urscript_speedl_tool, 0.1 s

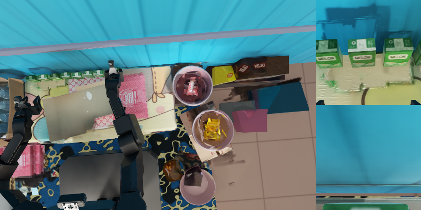R -257 1313 323, -6 76 65, 100 1 8, 48. L -666 1176 141, -6 57 82, 100 1 7, 59. Camera 1377, -1 100 9, 100 1 0

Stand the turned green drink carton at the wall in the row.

speedl(in_tool([-0.008, 0.002, 0.006, 0.01, -0.01, 0.04]), a=5) # right
rq_move(70) # right
speedl(in_tool([0.000, 0.000, 0.000, 0.00, 0.00, 0.00]), a=5) # left
rq_move(102) # left
